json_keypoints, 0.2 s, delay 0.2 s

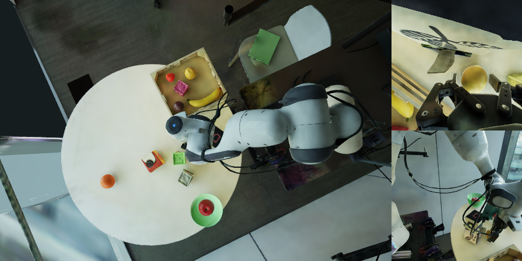R 518 -175 25, -16 19 -97, 77 64 0, 74. Camera 526 -136 1250, -2 -6 -100, -91 42 0
{"arm": {"points": [536.6, -198.3, 140.9, 481.8, -205.4, 24.5, 553.8, -145.1, 24.8]}}

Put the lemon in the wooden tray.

{"arm": {"points": [537.3, -198.5, 132.8, 497.9, -193.0, 16.5, 538.8, -158.2, 16.7]}}
